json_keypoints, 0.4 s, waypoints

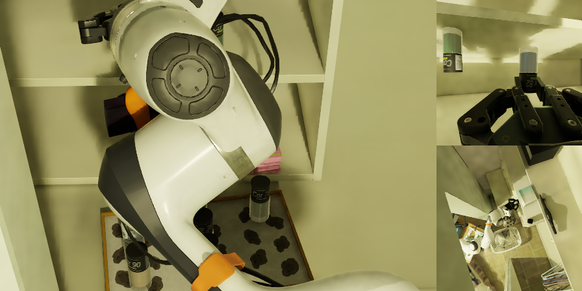R 818 -373 1089, 85 -42 -31, 45 89 2, 26. Camera 169 65 1504, 57 -52 -63, -68 -74 -1
{"arm": {"points": [715.3, -322.3, 1126.2, 807.1, -393.5, 1088.2, 828.0, -351.9, 1089.2]}}

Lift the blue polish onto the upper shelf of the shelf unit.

{"arm": {"points": [730.5, -329.8, 1102.5, 827.9, -388.8, 1063.1, 836.9, -370.5, 1063.2]}}
